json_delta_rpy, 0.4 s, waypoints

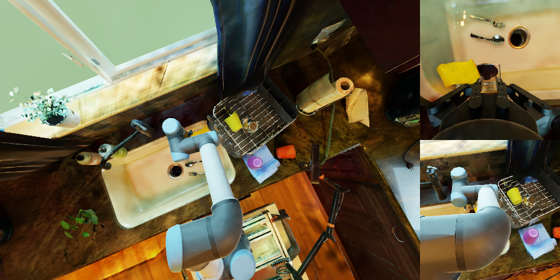R 671 40 -19, -5 -4 -100, 9 100 -4, 32. Camera 462 -41 1032, 13 -5 -99, -40 -92 0

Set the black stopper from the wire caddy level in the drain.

{"arm": {"position": {"x": -1.2, "y": -2.5, "z": -35.2}}}
